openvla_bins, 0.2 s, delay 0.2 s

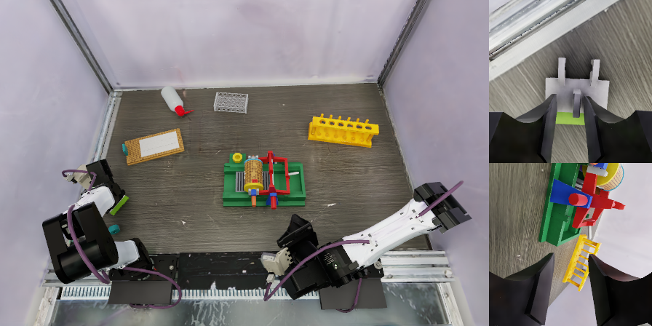R 145 175 847, -41 -38 83, -29 -81 -52, 40. L -459 129 1008, -54 12 83, 50 -75 43, 31. Camera 950, -3 -50 -87

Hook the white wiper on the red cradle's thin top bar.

128 128 128 128 128 128 118 128 128 128 128 129 128 88
